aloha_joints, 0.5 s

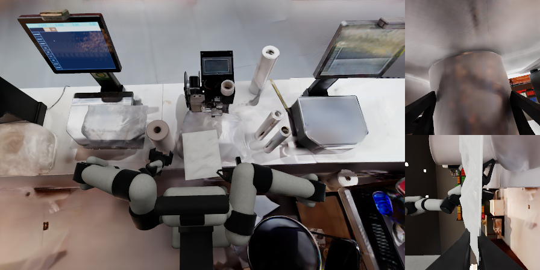R joints -15 78 -79 -105 98 7 -63, 183 -108 117, 30 95 0, -1 0 -100, 5. L joints -50 56 -115 -102 -116 26 -48, 321 205 56, 75 1 -66, 16 97 20, 83. Camera -15 -30 1208, 35 0 -94, -2 -100 -1
[-0.879, 0.983, -2.001, -1.780, -2.031, 0.451, -0.842, 0.92, -0.267, 1.364, -1.384, -1.832, 1.713, 0.114, -1.094, 0.05]

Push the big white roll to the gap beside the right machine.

[-0.882, 0.983, -1.998, -1.779, -2.035, 0.455, -0.843, 0.91, -0.267, 1.364, -1.384, -1.832, 1.713, 0.114, -1.094, 0.00]
